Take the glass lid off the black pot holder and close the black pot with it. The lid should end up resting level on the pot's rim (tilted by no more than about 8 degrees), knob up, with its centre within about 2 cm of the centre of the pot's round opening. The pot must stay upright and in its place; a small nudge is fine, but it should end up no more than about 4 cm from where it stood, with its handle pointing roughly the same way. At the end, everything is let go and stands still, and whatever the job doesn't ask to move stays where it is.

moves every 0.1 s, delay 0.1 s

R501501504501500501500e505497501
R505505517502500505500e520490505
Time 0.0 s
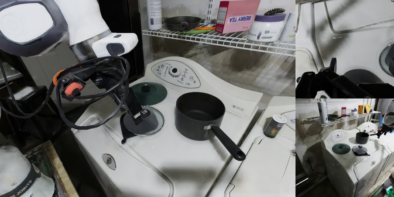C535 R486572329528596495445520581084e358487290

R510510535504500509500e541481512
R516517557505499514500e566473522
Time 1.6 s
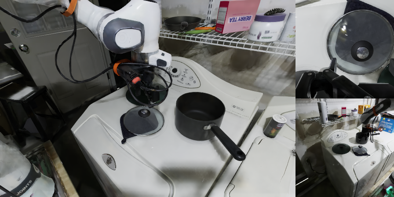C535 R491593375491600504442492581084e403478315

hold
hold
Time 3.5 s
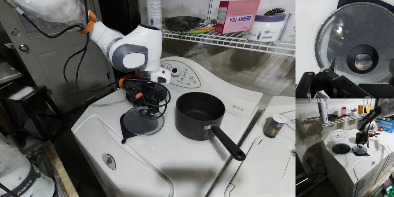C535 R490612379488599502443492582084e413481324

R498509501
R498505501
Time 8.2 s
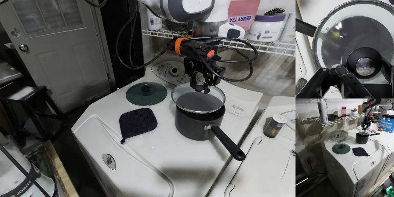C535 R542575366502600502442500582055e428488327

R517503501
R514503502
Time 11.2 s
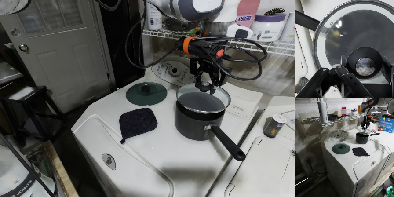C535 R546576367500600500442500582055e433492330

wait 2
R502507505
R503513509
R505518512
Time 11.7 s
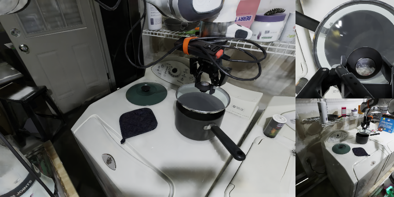C535 R545577367499600500442500581055e433492330

R508520512
R510520511
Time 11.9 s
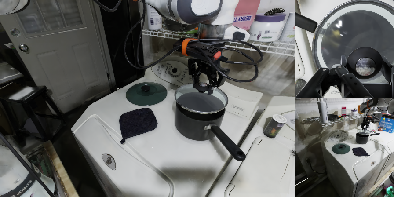C535 R545578368499600500441499581055e433492331

R510516508
R510515506
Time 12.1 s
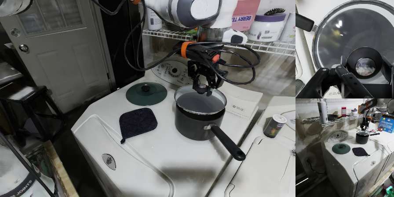C535 R545581370499600500441499581055e433492331

R510513505
R509514505
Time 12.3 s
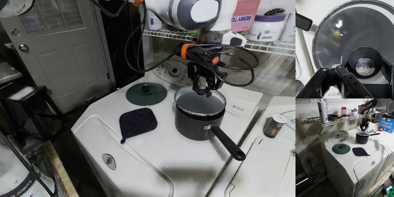C535 R545582370499600500441499581055e434493332

R509513504
R509513504
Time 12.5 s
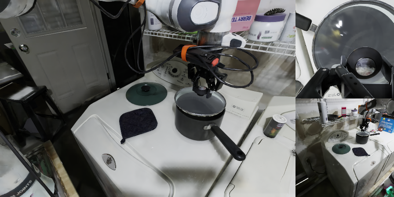C535 R545583370499600500441499581055e434493332

R508513503
R508511503
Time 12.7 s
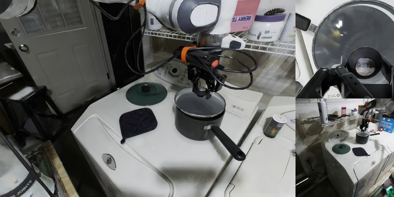C535 R545584370499600500441499581055e434493332

R508509503
R508507503
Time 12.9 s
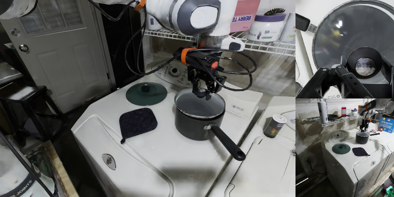C535 R545585370499600500441499581055e435493332

R508506503
R508505503
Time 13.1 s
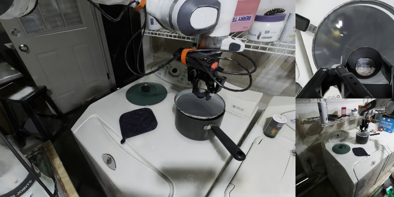C535 R545585370499600500441499581055e435493332

R508505503
R507505503
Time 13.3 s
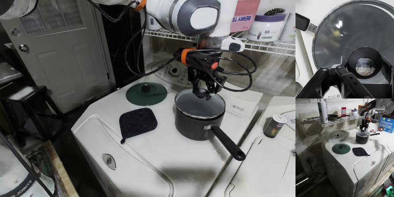C535 R546585371499600500442499581055e435494332

R506504502
R504502502
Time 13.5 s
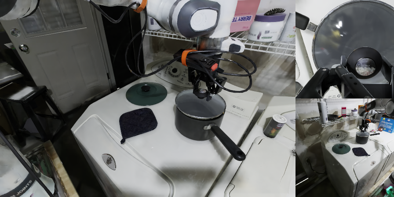C535 R546587371500600500442500581055e435494333

R504499501
R503497501
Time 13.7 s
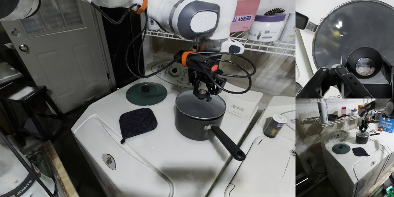C535 R547587371500600500442500582055e435494333

R503497500
R501498500
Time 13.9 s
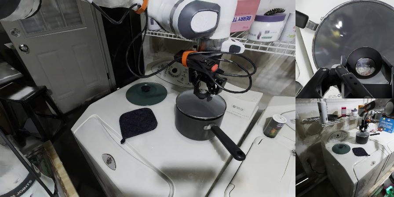C535 R547587371501600500442500582055e436494333

hold
hold
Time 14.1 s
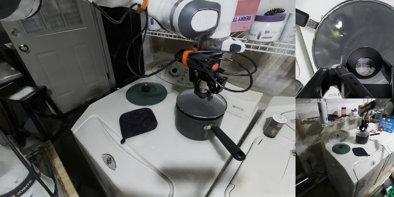C535 R548586372501600500442500582055e436495333

R499501498
R499500498
R499500498
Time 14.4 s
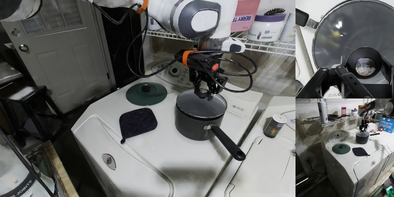C535 R548587372501600500442500582055e436495333

R499499498
R498499499
R498499499
hold
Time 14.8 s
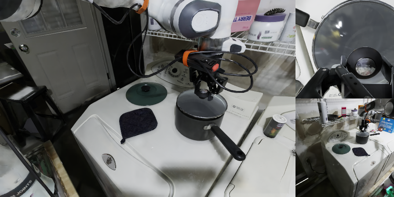C535 R548587371501600500442500582055e436495333

hold
hold
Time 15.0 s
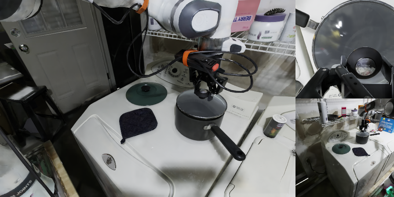C535 R547587371500600500442500582055e436495333

hold
R499502500
R499504500
R499506500
R499509500
R499510500
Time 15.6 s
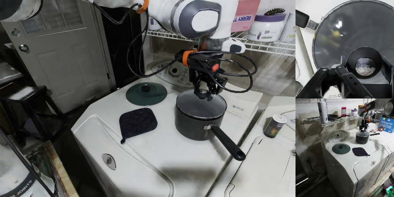C535 R547587371500600500442500582055e436495333

R499511500
R500511500
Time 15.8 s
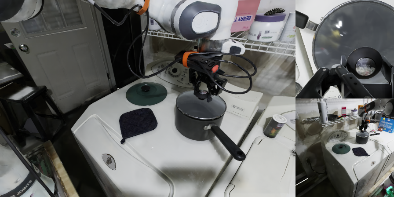C535 R547588371499600500442500582055e436495334

R500512500
R501512500
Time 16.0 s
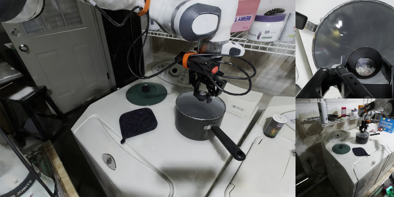C535 R547589371499600500442500582055e437495334

R501513500
R501516500
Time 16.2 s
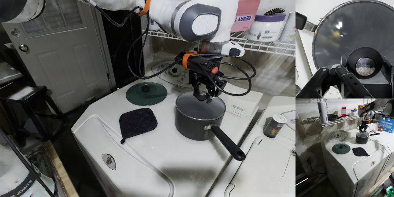C535 R547589371499600500443499582055e437495334

R501518500
R500500500500500500490
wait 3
R500500500500500500528
R500500500500500500528
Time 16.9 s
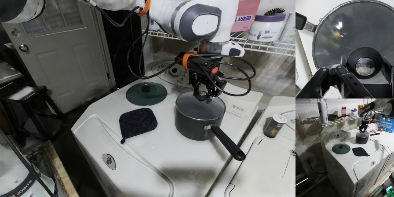C535 R547589371499600500443499582055e437495334

R500500500500500500529
R499502500500500500521
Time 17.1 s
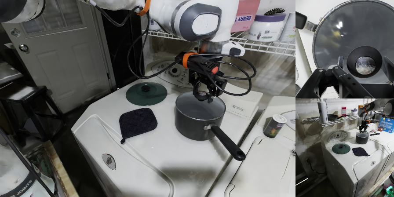C535 R547588371499600500443499582072e437495334

R498504499500500501511
R498504499
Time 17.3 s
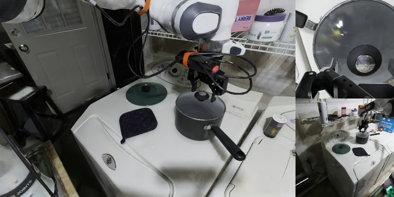C535 R547588372499600500443499582083e437495334

R498504499
R499504499
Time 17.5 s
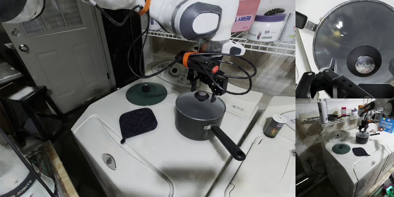C535 R547588371499600500443499582084e437496334

R499503500
R499503500
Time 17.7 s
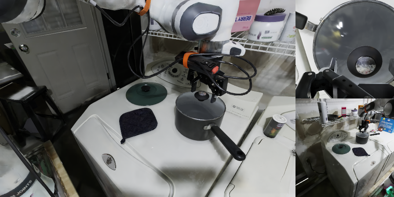C535 R547589371498600500443499582084e437496334

hold
hold
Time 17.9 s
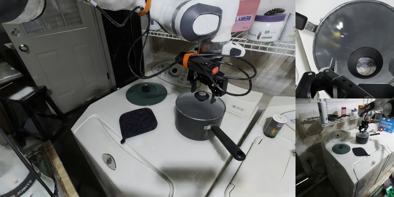C535 R547589371498600500443499582084e437496334

hold
R500486501
R500472500
R500454500
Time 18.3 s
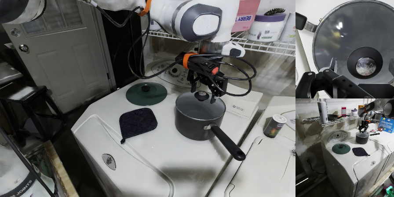C535 R547588371498600500443499582084e437496334

R499440500
R499442499
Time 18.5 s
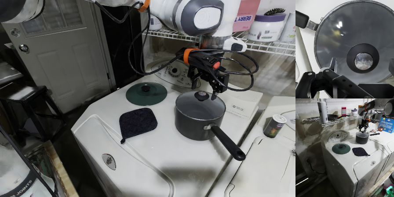C535 R547584372498600500443499582084e436495333

R499451498
R500470497
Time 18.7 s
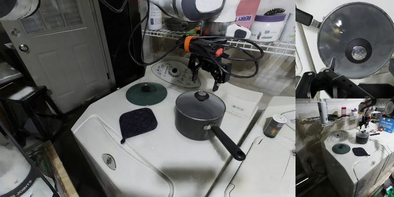C535 R547573372498600501442498582084e435494332

R501485497
R501494497
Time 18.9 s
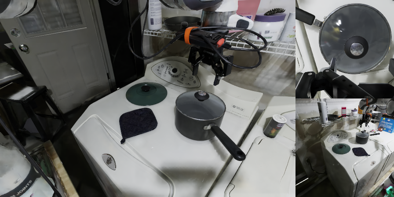C535 R547570372498600502442498582084e434493332

R501497497
R502497498
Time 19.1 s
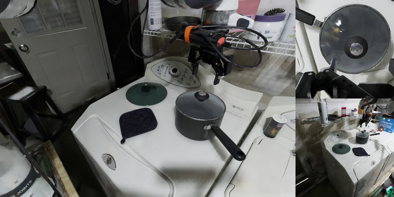C535 R546570372498600502442497582084e434493332

R503497498
R503498498
